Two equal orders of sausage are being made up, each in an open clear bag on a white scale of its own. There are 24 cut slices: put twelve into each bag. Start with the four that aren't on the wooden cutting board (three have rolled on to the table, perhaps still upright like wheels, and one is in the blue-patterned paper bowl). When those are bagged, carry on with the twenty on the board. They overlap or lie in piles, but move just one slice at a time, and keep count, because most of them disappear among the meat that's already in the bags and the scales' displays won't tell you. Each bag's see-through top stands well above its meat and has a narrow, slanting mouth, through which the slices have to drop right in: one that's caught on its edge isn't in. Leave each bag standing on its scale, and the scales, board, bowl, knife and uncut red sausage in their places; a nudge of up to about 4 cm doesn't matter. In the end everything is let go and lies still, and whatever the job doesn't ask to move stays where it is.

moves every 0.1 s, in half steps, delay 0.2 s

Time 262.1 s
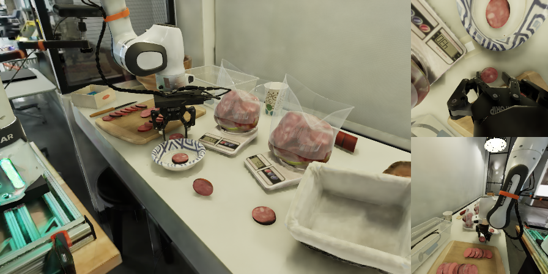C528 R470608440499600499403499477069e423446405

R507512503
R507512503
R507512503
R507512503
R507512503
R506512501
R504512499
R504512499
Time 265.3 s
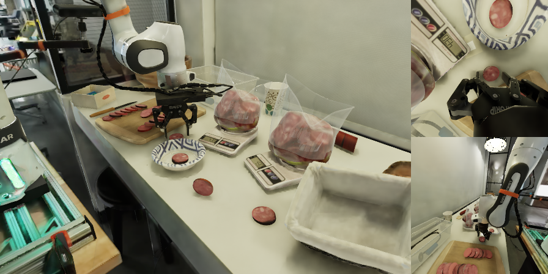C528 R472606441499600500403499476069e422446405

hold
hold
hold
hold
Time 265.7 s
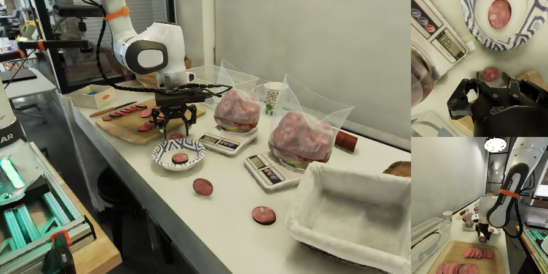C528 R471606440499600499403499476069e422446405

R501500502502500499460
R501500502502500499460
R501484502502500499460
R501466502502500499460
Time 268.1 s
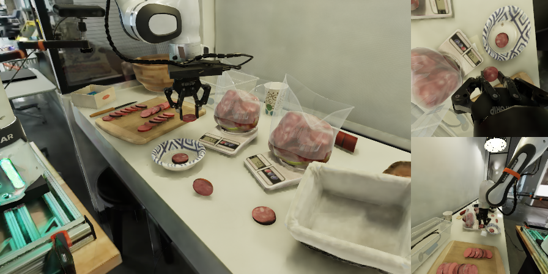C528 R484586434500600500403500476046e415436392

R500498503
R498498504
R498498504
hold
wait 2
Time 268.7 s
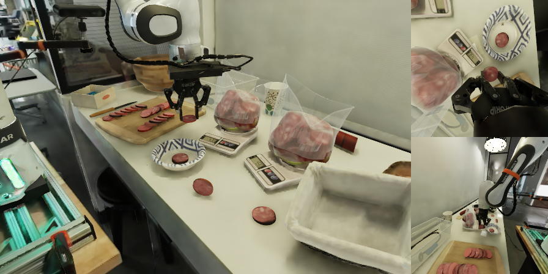C528 R483586434500600499403500476046e416436392

hold
R516442491
R533384481
R561326465502508499490
R579286449502514499490
R606306425500526500490
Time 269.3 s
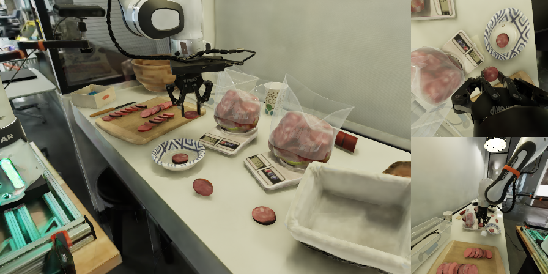C528 R485583434500600500403500476046e415436391

R625344410498532501490
R643396401496538501490
R658438401494542502490
R662454410492544503490
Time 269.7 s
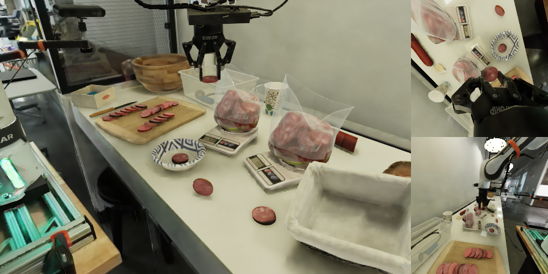C528 R503551424501600503401501487046e408430378

R662458420493546505490
R666458427495546503490
R670458429496546505490
R673480427496542505490
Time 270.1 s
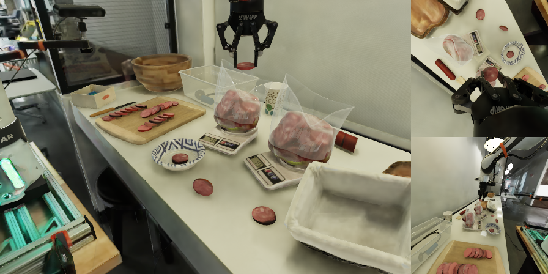C528 R522542410502600502400502505046e413432379

R678500423495540503490
R670538429495532503490
R660566436493524505490
R619584460493514505490
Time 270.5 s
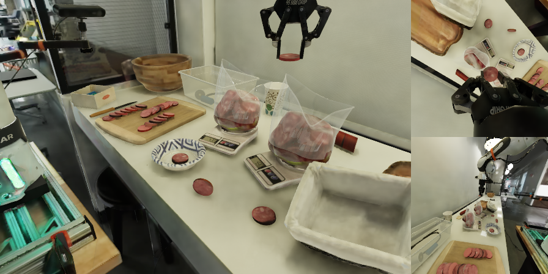C528 R548535396502600503404501528046e430442383

R582590481495508503490
R537560508
R506522523
R500496524
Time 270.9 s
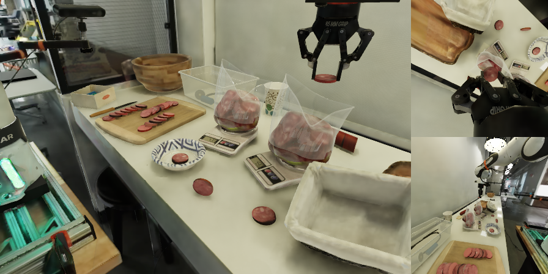C528 R563544387501600501407500536046e444454384

R501486519
R501488512
R499492508
R497494507
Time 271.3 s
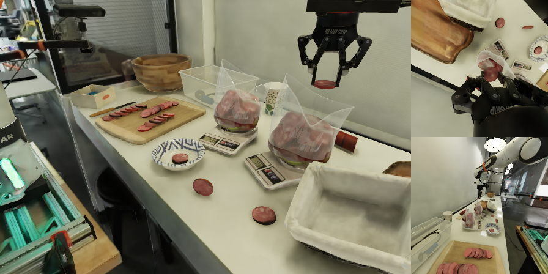C528 R564548389500600501406500535046e446457386

R497496507
R497496507
R496496505
R497498502
hold
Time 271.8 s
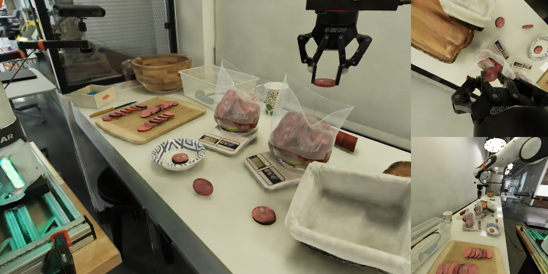C528 R564547390500600501406500535046e446456386

R497502495
R498502494
R497502495
R498502497
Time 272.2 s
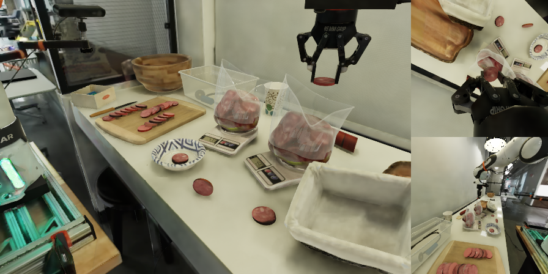C528 R564547391500600501407500536046e446456386

R497502500
hold
hold
hold
hold
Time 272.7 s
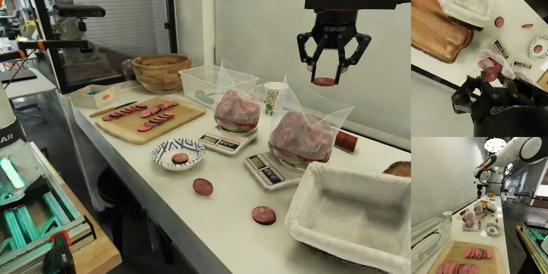C528 R564547391500600501407500536046e446456386

hold
R501512492
R504524488
R504542488
R509556491499498498490
R511560495
R514560500
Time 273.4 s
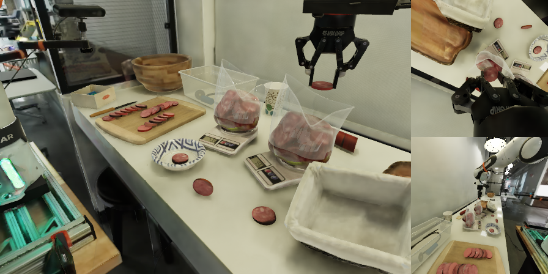C528 R562549390499600500407499537046e446456386

R515548504500494497490
R516536506502494496490
R516522506502494496514
R516514506502494496512
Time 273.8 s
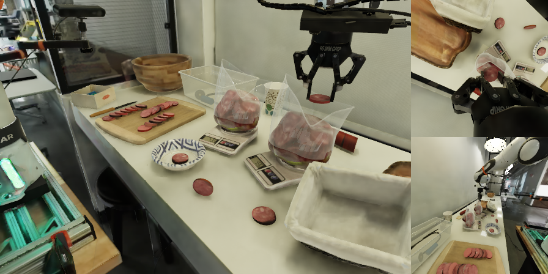C528 R562557388499600499407499537046e447458387

R516510506503494498512
R516510506503494498505
R516510506503494498500
R516510506503494498500
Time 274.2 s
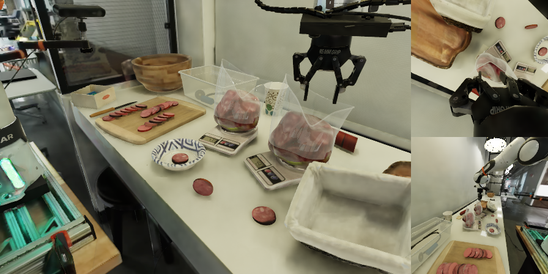C528 R562558388499600499407499537058e447458387

R516510506503496498500
R515508504
R513504501
R510500500
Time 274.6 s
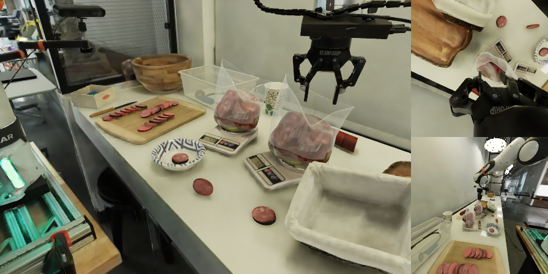C528 R562558389499600499406500535058e447459387

R507498500
R503498500
hold
hold
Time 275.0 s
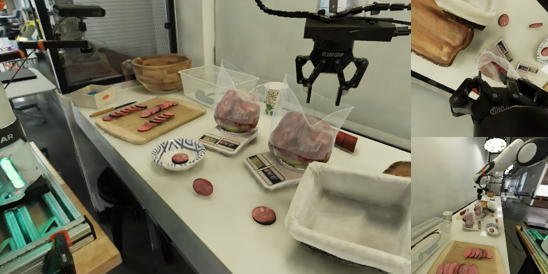C528 R564559389500600500406500535058e448460386

R496500501
R496500501
R496500501
R496500501
R496500501
R496500501
R496500501
R496500501
R496500501
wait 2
R492456496
R487414492
R456412475
R426424454
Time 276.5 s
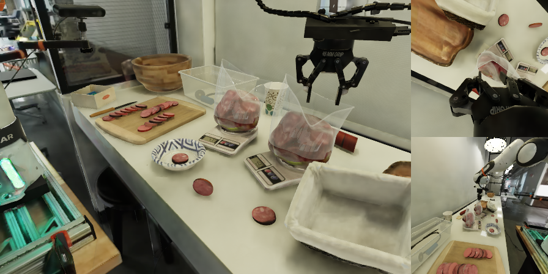C528 R564558389499600500406499535058e448459386

R368490427
R317552411497502500500
R297596413
R287614427499502498500
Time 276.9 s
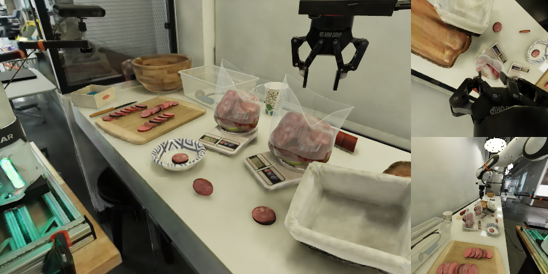C528 R557550383499600501407499537058e442451384

R288606446500502497505
R297592462499502496505
R303580475501502494508
R308572484500502493500
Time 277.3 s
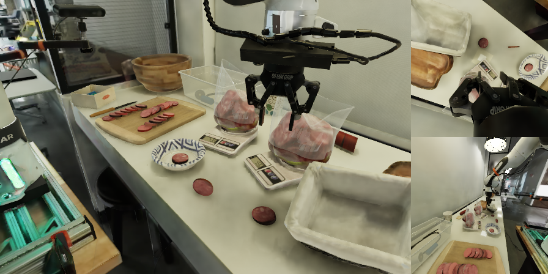C528 R531568372497600500408498540061e431441380

R318568492500502493500
R328568499500502493500
R369560505500502493500
R407554507503502493500
